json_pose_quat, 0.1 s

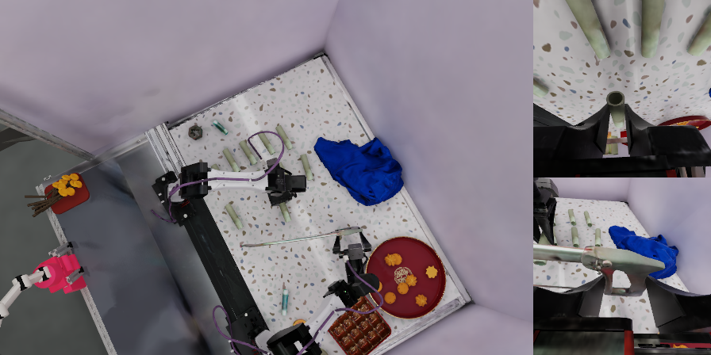R 466 -154 172, 45 88 -13, 88 -42 21, 70. L 335 66 91, 4 -4 -100, 97 -23 5, 25. Camera 219 -13 1434, 9 13 -99, 84 -54 0
{"right": {"position": [0.466, -0.154, 0.172], "rotation": [0.283, -0.595, -0.459, -0.597], "gripper": 0.070}, "left": {"position": [0.335, 0.066, 0.091], "rotation": [0.028, 0.785, 0.619, 0.003], "gripper": 0.025}}

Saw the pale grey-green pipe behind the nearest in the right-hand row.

{"right": {"rotation": [0.283, -0.594, -0.459, -0.597], "gripper": 0.030}, "left": {"position": [0.361, 0.030, 0.092], "rotation": [0.050, 0.825, 0.561, 0.032], "gripper": 0.000}}
